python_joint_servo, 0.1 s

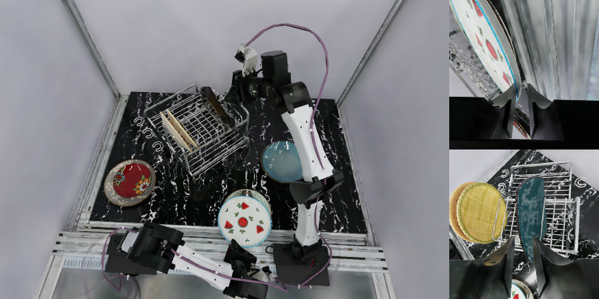R joints 25 116 144 -58 -28 0, 417 -20 397, 50 74 -45, 73 -64 -24, 22. L joints -107 120 78 -47 -43 4, 18 -58 48, 65 -21 -73, -68 27 -68, 14. Camera -144 -25 994, 51 2 -86, 5 -100 1
right.servo_j([0.429, 2.021, 2.508, -1.013, -0.487, 0.002])
right.gripper.move(0.022)
left.servo_j([-1.863, 2.095, 1.367, -0.822, -0.744, 0.078])
left.gripper.move(0.014)

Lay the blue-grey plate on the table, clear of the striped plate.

left.servo_j([-1.848, 2.104, 1.366, -0.814, -0.741, 0.103])
left.gripper.move(0.000)
